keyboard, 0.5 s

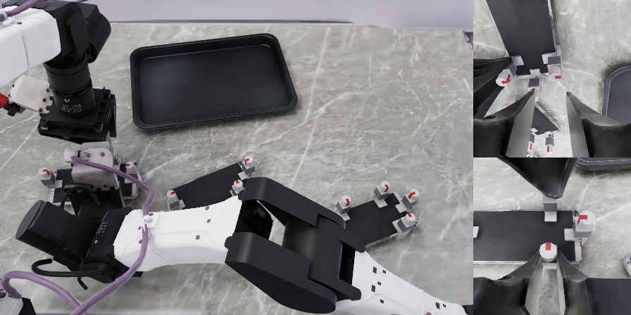R -219 667 390, -10 33 94, 99 0 11, 16. L -225 607 454, -14 99 1, 3 0 100, 36. Camera 711, 0 82 57, 100 0 0

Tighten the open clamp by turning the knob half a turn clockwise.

R> x16 L> f1 w1
